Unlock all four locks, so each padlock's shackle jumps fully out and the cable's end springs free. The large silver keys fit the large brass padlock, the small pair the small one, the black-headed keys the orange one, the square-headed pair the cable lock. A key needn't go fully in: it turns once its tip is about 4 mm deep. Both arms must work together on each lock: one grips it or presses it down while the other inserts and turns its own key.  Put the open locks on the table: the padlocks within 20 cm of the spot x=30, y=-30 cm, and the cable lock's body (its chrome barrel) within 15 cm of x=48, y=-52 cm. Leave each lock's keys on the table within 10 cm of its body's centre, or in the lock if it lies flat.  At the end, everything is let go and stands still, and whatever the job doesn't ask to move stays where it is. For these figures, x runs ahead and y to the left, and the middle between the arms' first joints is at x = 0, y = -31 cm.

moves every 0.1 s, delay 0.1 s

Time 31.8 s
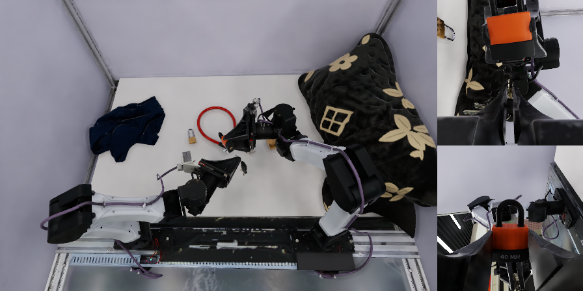C560 R499676360400504500504600492042 L508676344546505589507400502007

R499492497506497503490 L498487500501499495494
R500495499504499502490 L499492501501499497494
R500497501 L500495501
L500497501
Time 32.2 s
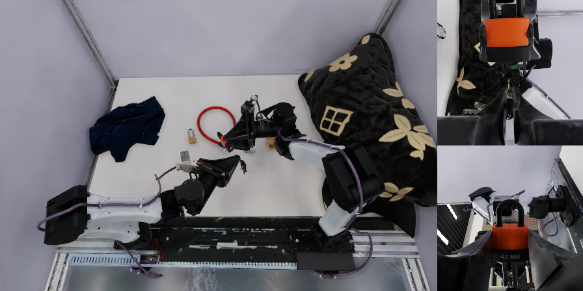C560 R498673358400501495501600498042 L508673344546502589503400501007

R500501502
R500502502
R500502502 L500502501
R500502502 L501502501
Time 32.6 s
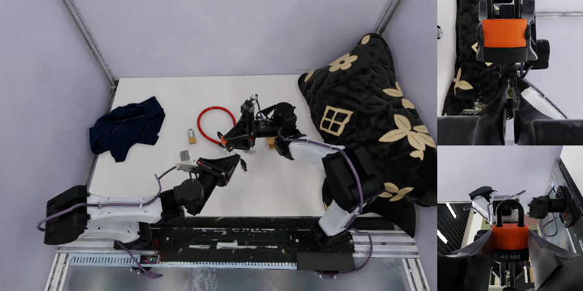C560 R498673358400501495501600499042 L508671344546501589501400501007

R500502502 L501502500
R500502501 L501503500
L501503500
L500502500
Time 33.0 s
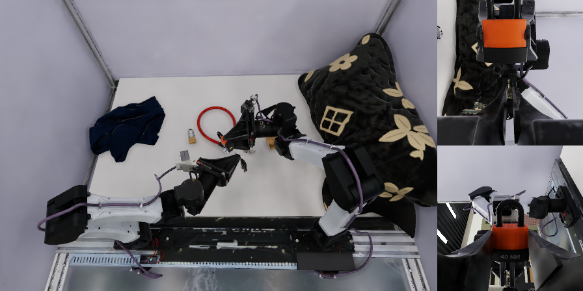C560 R498673358400501495501600499042 L508672344546501589501400501007

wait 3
L498501503
L495503510
L492504513
L494504511
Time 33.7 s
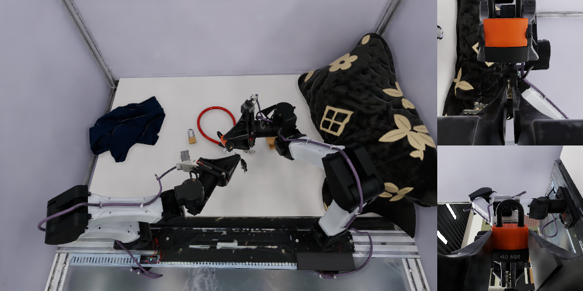C560 R498673358400501496501600499042 L508672345545501589501400501007

L496504505
L499504500
L499504500
L498504500
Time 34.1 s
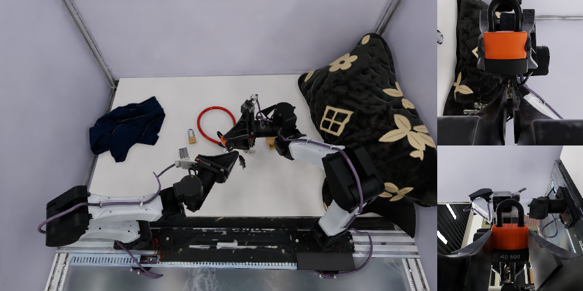C560 R498673358400501496501600499042 L507672347545501589501400501007

L498504500
L498504500
L498505500
L498504500
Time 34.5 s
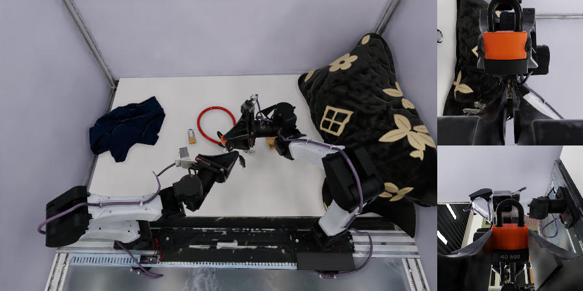C560 R498673358400501496501600499042 L507672347546501589501400501007

L498503500
hold
hold
hold
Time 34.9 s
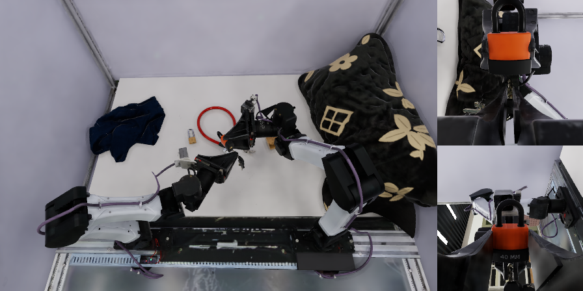C560 R498673358400501496501600499042 L506673347546501589502400501007

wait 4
L500501501
L500501502
L500502503
L500502502
L501503501
L502503500
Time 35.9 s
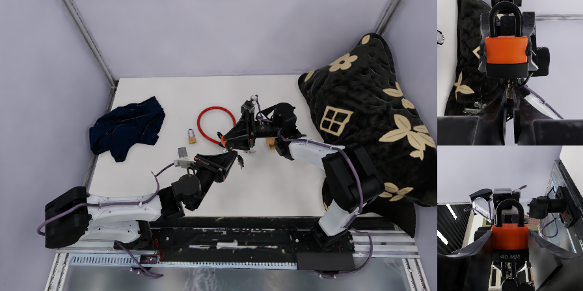C560 R498673358400501496501600499042 L506672347545501589501400500007

L502503500
L502503500
L502503500
L501503500
L501502500
hold
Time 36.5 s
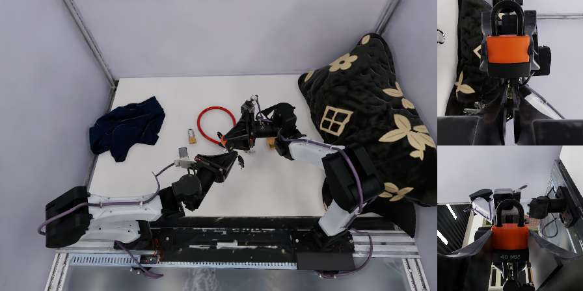C560 R498673358400501496501600499042 L506673347546501589501400501007

hold
L499501502
L497500504500499500494
L496500505
L496500505500498500494
L496500505
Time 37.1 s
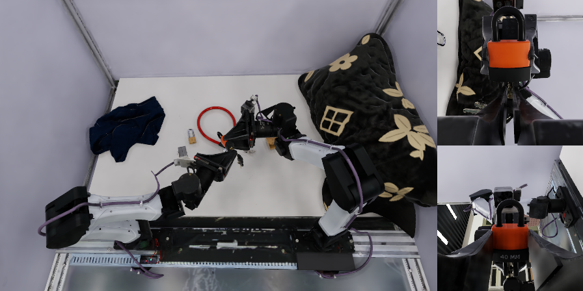C560 R498673358400501496501600499042 L505673349545501589501400501007

L496500505500498500494
L496500505
L496500505500497500494
L497500504
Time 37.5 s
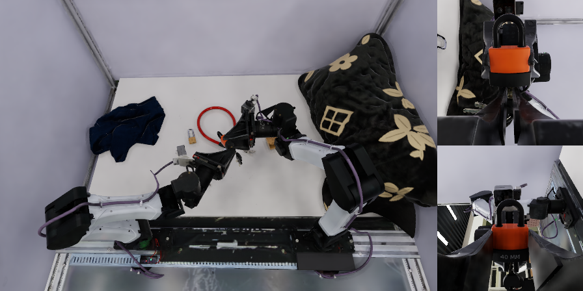C560 R498673359400501497501600499042 L505673350544501590501400501007

L497500503
L497500503
L497500503
L497500503
L497500503
L497500503
L498500502
L499500502
L499500501
hold
R501510498496499493490 L496518500494500512494
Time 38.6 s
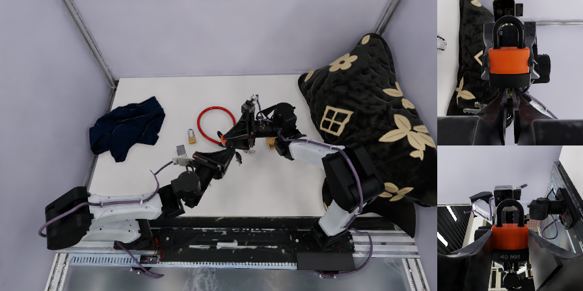C560 R498673359400501497501600499042 L504673351543501590501400501007

R502519497493499487490 L494535499487500523494
R502517496496500485490 L494532498486500524494
R502504497503500487490 L494520497486500521494
R502491498509499490490 L492508498488499516494
